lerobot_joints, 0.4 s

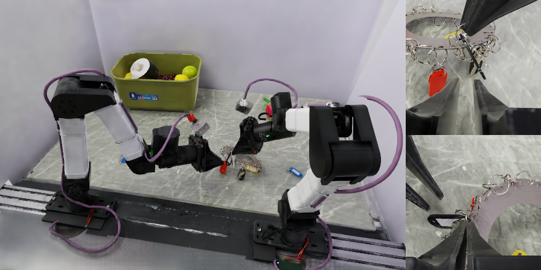R joints 12 70 36 -22 -55 -39, 220 -129 115, 14 86 -49, 96 -25 -16, 1. L joints -67 101 27 65 -9 -16, 185 -81 94, 53 -83 -15, -80 -55 24, 14. Camera -452 -143 705, 77 14 -62, 17 -98 0
{"right_j1.pos": 12.1, "right_j2.pos": 70.3, "right_j3.pos": 36.4, "right_j4.pos": -21.7, "right_j5.pos": -54.6, "right_j6.pos": -39.2, "right_grip.pos": 1, "left_j1.pos": -66.6, "left_j2.pos": 101.4, "left_j3.pos": 26.7, "left_j4.pos": 65.3, "left_j5.pos": -9.3, "left_j6.pos": -15.5, "left_grip.pos": 16}

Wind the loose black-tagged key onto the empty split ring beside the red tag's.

{"right_j1.pos": 12.4, "right_j2.pos": 70.4, "right_j3.pos": 36.3, "right_j4.pos": -22.4, "right_j5.pos": -55.9, "right_j6.pos": -39.2, "right_grip.pos": 0, "left_j1.pos": -66.8, "left_j2.pos": 101.0, "left_j3.pos": 26.4, "left_j4.pos": 65.3, "left_j5.pos": -9.3, "left_j6.pos": -15.4, "left_grip.pos": 16}
